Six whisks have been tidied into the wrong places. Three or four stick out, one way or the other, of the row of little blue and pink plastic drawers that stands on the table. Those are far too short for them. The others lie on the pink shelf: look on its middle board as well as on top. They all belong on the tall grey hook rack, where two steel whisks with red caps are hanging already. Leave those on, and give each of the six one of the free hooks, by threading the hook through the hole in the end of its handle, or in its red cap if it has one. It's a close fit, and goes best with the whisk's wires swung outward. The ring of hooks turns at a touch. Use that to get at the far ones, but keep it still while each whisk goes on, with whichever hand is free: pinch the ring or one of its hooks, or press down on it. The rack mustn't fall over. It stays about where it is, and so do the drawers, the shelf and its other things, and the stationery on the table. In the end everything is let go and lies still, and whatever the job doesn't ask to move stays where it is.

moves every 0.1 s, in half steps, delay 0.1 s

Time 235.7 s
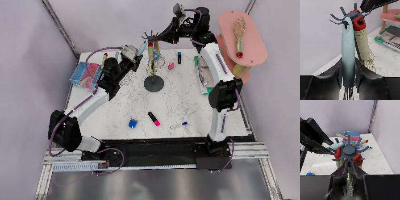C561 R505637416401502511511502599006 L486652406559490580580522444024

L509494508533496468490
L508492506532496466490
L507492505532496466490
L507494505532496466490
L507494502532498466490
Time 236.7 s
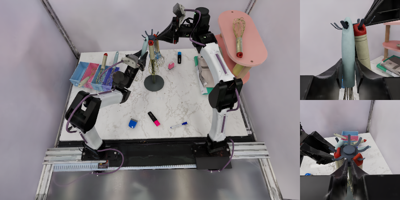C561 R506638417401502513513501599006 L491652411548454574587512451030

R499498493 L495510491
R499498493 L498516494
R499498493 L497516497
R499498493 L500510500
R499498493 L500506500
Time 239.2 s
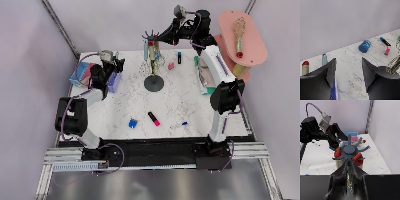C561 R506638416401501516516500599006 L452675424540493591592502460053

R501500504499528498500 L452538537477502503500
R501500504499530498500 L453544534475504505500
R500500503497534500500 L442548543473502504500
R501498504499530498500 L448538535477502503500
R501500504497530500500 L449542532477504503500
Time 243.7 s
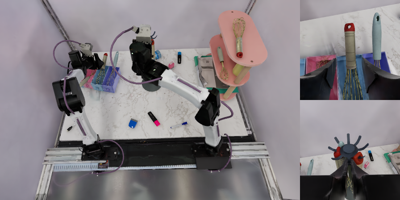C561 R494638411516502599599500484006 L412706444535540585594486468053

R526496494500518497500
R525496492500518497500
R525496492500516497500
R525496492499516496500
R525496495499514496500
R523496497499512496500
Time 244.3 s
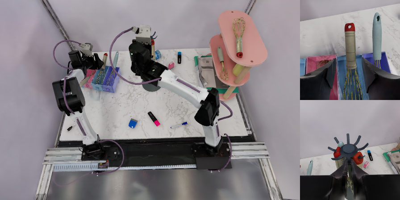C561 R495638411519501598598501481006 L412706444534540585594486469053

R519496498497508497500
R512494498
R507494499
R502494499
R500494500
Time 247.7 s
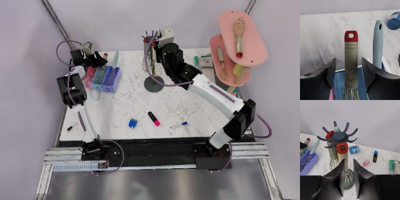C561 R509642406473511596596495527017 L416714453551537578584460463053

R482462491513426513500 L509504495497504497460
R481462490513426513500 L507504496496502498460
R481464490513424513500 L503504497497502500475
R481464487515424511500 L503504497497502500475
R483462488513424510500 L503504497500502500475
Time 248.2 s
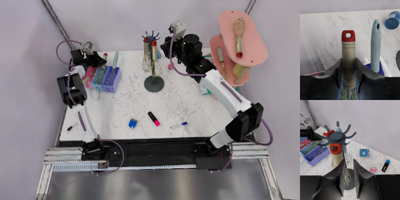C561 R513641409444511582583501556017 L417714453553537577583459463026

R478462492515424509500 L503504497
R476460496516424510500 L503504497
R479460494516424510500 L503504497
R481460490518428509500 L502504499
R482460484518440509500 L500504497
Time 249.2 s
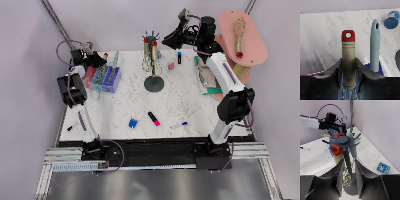C561 R513640415408506539539507592023 L418714453553537576583458462026

R493472495511472507500 L499504498
R494476487509480505500 L499504498
R495474481509484505500 L499504498
R495472481511488504500 L499504498
R494472484511488504500 L499504498
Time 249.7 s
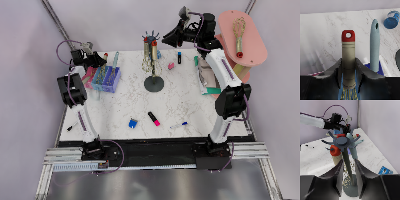C561 R512640417405504531531507595023 L418714453554536576582458462026

R496472485511490504500 L499504498
R497474490511492504500 L499504498
R498482494508494504500 L497504500
R500488497507498502500 L499504498
R500490500 L499504498
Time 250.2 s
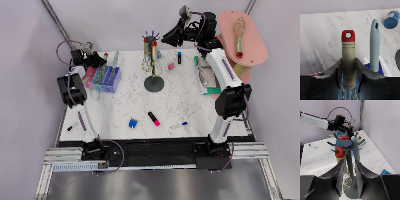C561 R512637415404502527527505596023 L418714453554536576582459461026

R501494502 L499504498
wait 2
L499504498
hold
R487496500500496497500 L499480506
R473492496499492493500 L502456512
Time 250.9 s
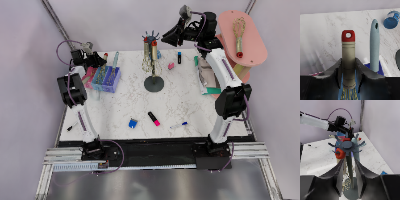C561 R511636415404501526526503596023 L418714453554536576582459461026

R465496498499490493500 L502428512
R459520500495490494500 L500398510
R457542502488490495500 L500382510
R467546504488492495500 L504362505507500499490
R477536503489494496500 L507346499510502500490
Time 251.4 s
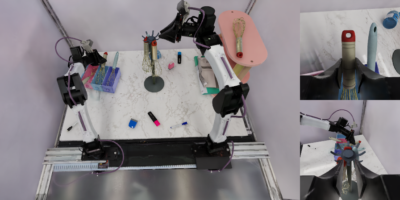C561 R508631415403500523523499597023 L418711453553541574583457464026

R484526500492496496500 L509356498513502500490
R486520496495496497500 L510348497516502500490
R486520496495496497500 L528348484520508502490
R486522496495496497500 L545344473521512503490
R487520497495496497500 L541360477521512503490
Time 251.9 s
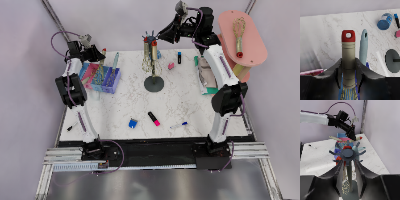C561 R507633415403501523523501597023 L419701451554543573583456465026

R489518499495498497500 L547356472525514505490
R496512501 L532382479524512504490
R498504501 L540386470524514504490
L552384462524516504490
R502494499 L564376452525520505490
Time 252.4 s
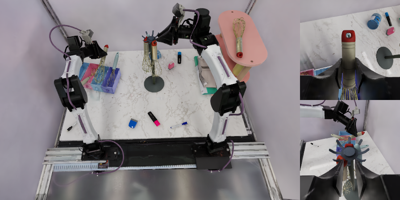C561 R505636415402504521521503598023 L426690447556542571582460459026

L558376463527518504490
R501498502501500502483 L558370460529518504490
R501498502501500502483 L555376457528518503490
R500498500501500502488 L562380449527520501490
L555388457527518501490
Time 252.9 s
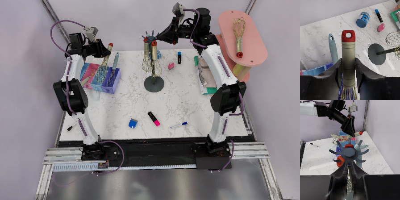C561 R505635415402504521521503598006 L436680440560541568580466450026

L558386454528520500490
L559384452528520500490
R501498502501500502507 L563382445528522500490
L554390453527518501490
L556386449528520500490
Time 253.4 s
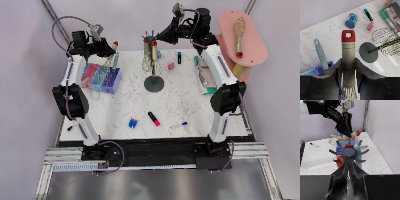C561 R505635415402503521521502598006 L445672433565538566576470442026

L556388446528518500490
L561388439528520500490
L554398445527518498490
R502502499 L552394444529518497490
R502504499 L551394442529516497490
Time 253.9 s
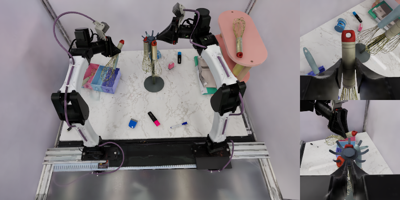C561 R505635415402503521521502598006 L456660424571534562570478432026

R502506499 L557390437530518499490
R502508499 L551398445529516497490
R502508499 L549396444530516496490
R503508497 L547398443530514496490
R503508497 L554396437532516497490
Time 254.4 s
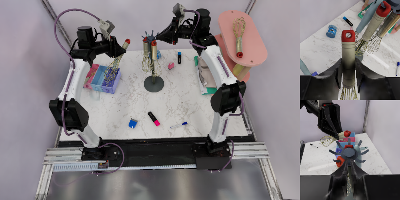C561 R505635415402502521521501598006 L465652415576530558564484425026

R503508497 L548400448530514496490
R502508499 L545402450530512496490
R502508499 L535412458527508496490
R503508497 L535418461526506494490
R503508497 L535420464526506494490
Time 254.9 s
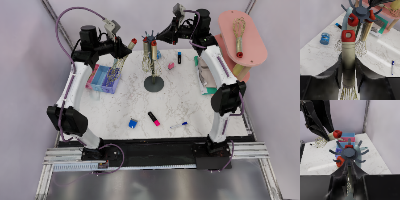C561 R505635415402501521521501598006 L475644406580526554558490419026

R502506496 L524422470526504494490
R500508497 L517430483525502492490
R499506498 L513440494523500494490
R500506500 L513448500522500492490
R500506500 L513448503522500492490
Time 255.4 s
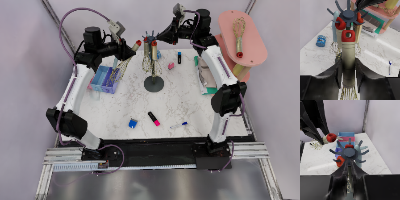C561 R505635415402502521521501598006 L479643403582525552555492417026

R498506501 L513448503524500491490
R498506501 L514446504524500491490
R498506501 L511444504524500491490
R500506503 L508436501524500491490
R500506503 L504434502524500491490
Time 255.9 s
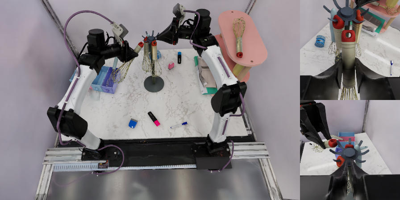C561 R505635415402502521521501598006 L482646403582525551555492417026

R500506503 L503434500521500491490
R498506501 L502436499521500491490
R498506501 L502436499519500492490
R498504501 L502438499519500492490
R500504503 L502444496515500493490
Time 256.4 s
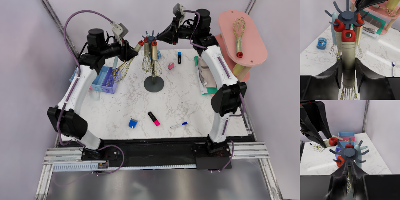C561 R505635415402502521521501598006 L482645404582523552555495417026

R500504503 L501450494513500494490
R500504503 L502452496513500494490
R498506501 L502454496515500496490
R498504501 L502458496513500497490
R498504501 L500494497
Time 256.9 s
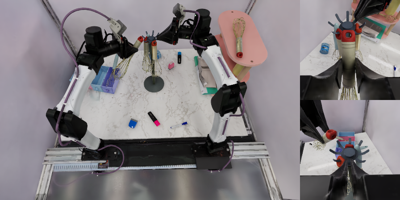C561 R505635415402503522522501598006 L482636403582516554555500417026

R500504500 L501530504490500503490
R500504503 L502552512483500504490
R498504501 L502552512483500504490
R498504501 L502552512483500504490
R498504501 L499546508485500504490
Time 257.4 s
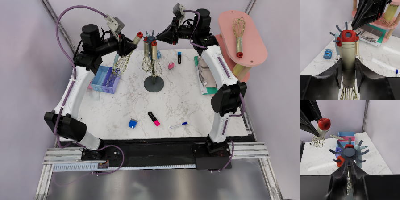C561 R505635415402503522522502598006 L482632403583513555555503416026

R500504500 L500534503488500502490
R500504500 L497518500494500502490
R500504500
R500504500 L499494498
L500494500
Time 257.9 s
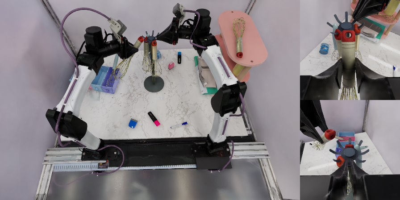C561 R505635415402503522522502598006 L482639403582518554555498416026

R498504501 L500492500
R498504501 L500492500
R498504501 L500492500
L502492499
L500492500
L500492500
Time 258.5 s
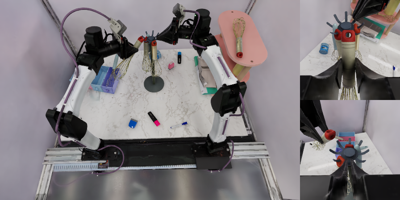C561 R505635415402502521521501598006 L482639403582518554555497416026

L500494500
L501498502
L501504504500500500490
L501508507
L502512509
L502516512497500500490
L503518513
L504522515496500501490
L504522515
L503516510
L502510509
L502506506
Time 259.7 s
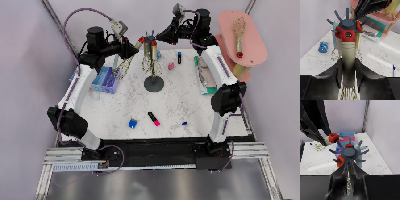C561 R505635415402502521521501598006 L483641405582520553555496416026

L501506504
L501506504
L501506504
L501506504
L503506503
L503508503
L501508502
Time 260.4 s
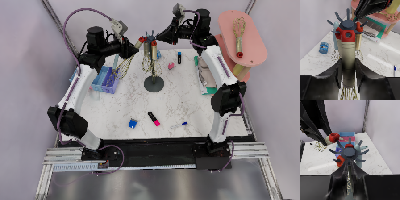C561 R505635415402502521521502598006 L483641405582519553555497416026

L500506500
L500502500
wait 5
L503502500497500500490
L505506503
L509510505496502501490
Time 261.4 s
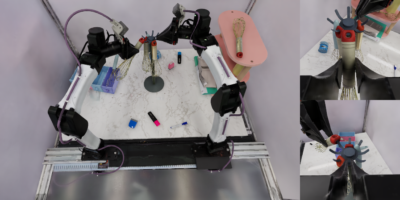C561 R505635415402502521521502598006 L483643406582520553555496416026

L509512508
L508508504
L504500502
L500494500
L500492500
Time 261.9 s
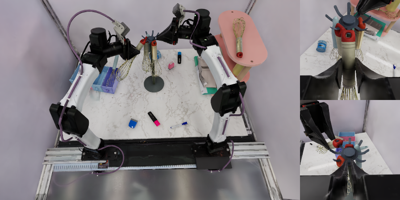C561 R505635415402502521521502598006 L484645407583521552554494416026

L500492500
L500492500
L500494500
L500494500
L500494500
L500494500
L500494500
L500494500
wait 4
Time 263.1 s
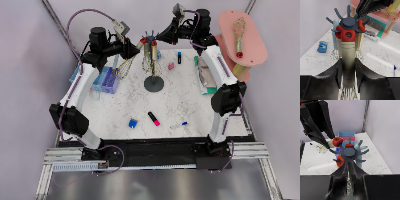C561 R505635415402502521521502598006 L484644407583521552554495416026

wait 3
L504508502506500492490
L509512505514500483490
L516516507521500475490
L516508507527498470490
L514500507530498467490
L515500506529498466490
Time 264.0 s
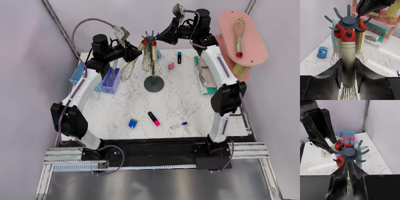C561 R505635415402502521521502598006 L486648408584509554554497416026

L515500506528498464490
L517498504526498463490
L516498507526498463490
L515500509526498463490
L509496505520498471490
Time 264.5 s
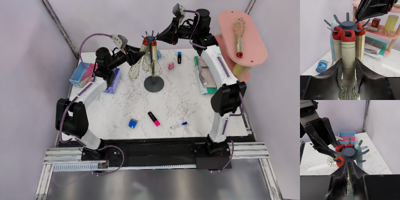C561 R505635415402502521521502598006 L489649409583487554554498416026

L504494502513498479490
L502494499507498486514
L500494497505498491514
L497494497505496493513
L497502500
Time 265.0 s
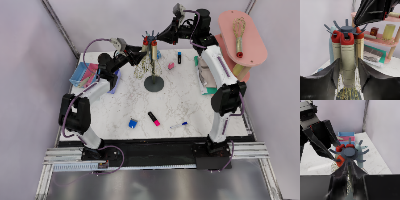C561 R505636415402502522522501598006 L490649410582474552553499415037

L494514502
L495518504
L497514503
L498508501
L500506500
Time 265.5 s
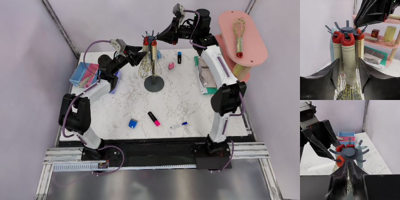C561 R505636415402502522522501598006 L490648410580472553555499416039

L476502486
L452500470
L433506472495496504515
L423496478498492507515
L432508502493488511511
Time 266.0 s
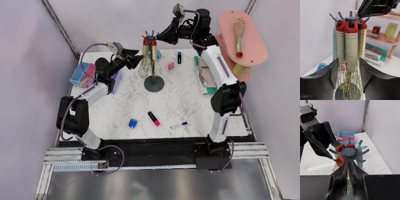C561 R505636415402502522522501598006 L484652408579475556557496418048

L444538523484484516500
L457556533480484517500
L458568543478480521500
L452570552478476521500
L452570558479474522500
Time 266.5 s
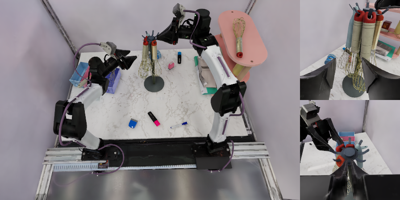C561 R505636415402502522522501598006 L474657411574484565565494424053

L447570565479472522500
L444564567479472522500
L446552563482474522500
L441550564484472524500
L440554562482472525500
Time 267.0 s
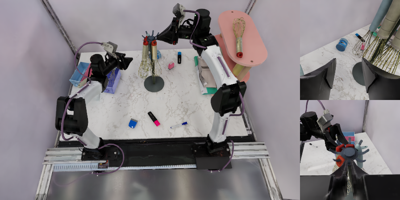C561 R505636415402502522522501598006 L466671421563502577577491437053

L445552559484474524500
L441556557481474524500
L439556555479474525500
L441548551482476525500
L438550551482476525500
